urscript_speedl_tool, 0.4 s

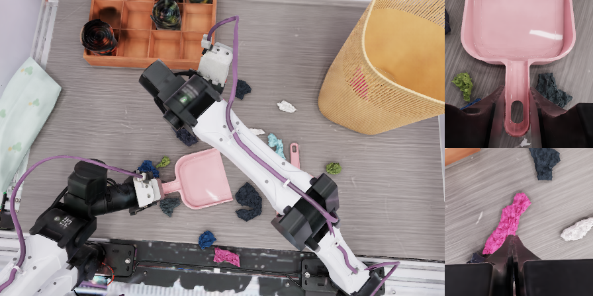R -31 650 236, 25 78 58, 92 0 -40, 0. L -144 704 27, 81 54 22, 27 0 -96, 25. Camera 751, 0 98 18, 100 0 0

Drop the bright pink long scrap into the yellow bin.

speedl(in_tool([0.000, -0.001, -0.001, -0.01, -0.01, 0.00]), a=5) # right
rq_move(255) # right
speedl(in_tool([0.000, 0.000, 0.000, 0.00, 0.00, 0.00]), a=5) # left
rq_move(255) # left
